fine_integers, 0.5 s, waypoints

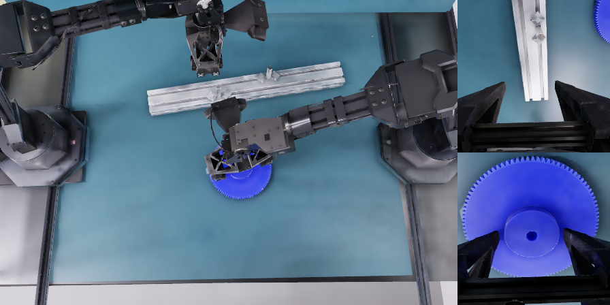R -57 -15 28, 1 -3 -100, 30 -95 3, 72. L 140 60 189, 0 1 -100, -99 -11 0, 54. Camera -296 15 954, 28 0 -96, 0 -100 0
-5728,-1536,2764,30780,4768,95,7180,13995,5978,18936,-23339,20955,169,5435

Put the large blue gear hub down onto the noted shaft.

-5730,-1537,2762,30805,4745,94,1968,14009,5976,18923,-23331,20960,175,5548
